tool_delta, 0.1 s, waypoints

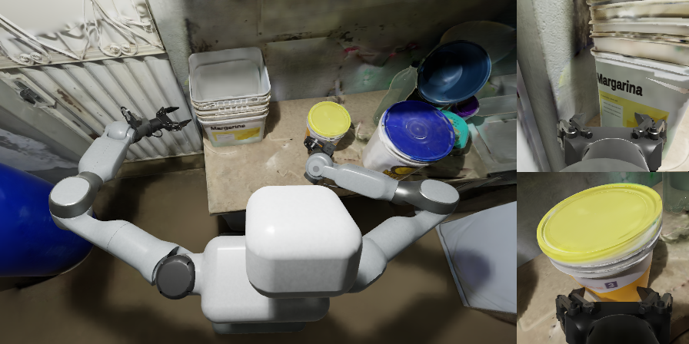R 289 1036 584, 20 69 70, 87 20 -44, 89. L -315 959 687, 67 38 64, 69 0 -72, 89. Camera 1126, 1 92 39, 100 -1 0

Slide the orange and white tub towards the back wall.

R536510532496503500500 L499500500499499500501
